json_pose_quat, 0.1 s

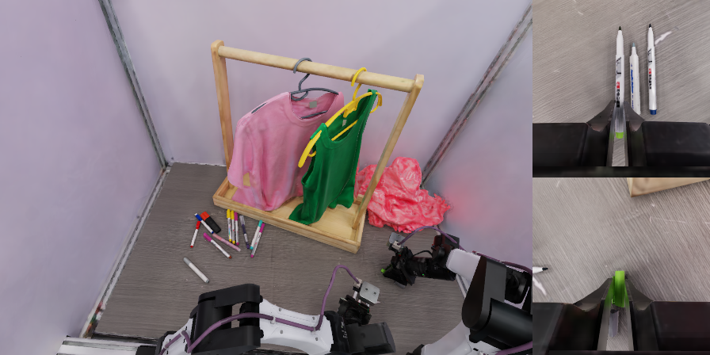R 299 -319 25, 36 64 -67, 86 -50 -1, 13. L 143 -165 51, 69 -35 -63, -44 -90 1, 9. Camera -104 59 864, 68 4 -73, 7 -100 1
{"right": {"position": [0.299, -0.319, 0.025], "rotation": [0.207, -0.794, -0.454, -0.347], "gripper": 0.013}, "left": {"position": [0.143, -0.165, 0.051], "rotation": [0.100, 0.880, -0.205, 0.417], "gripper": 0.009}}

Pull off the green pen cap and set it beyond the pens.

{"right": {"position": [0.310, -0.322, 0.024], "rotation": [0.204, -0.795, -0.437, -0.367], "gripper": 0.000}, "left": {"position": [0.145, -0.175, 0.037], "rotation": [0.105, 0.885, -0.186, 0.414], "gripper": 0.000}}
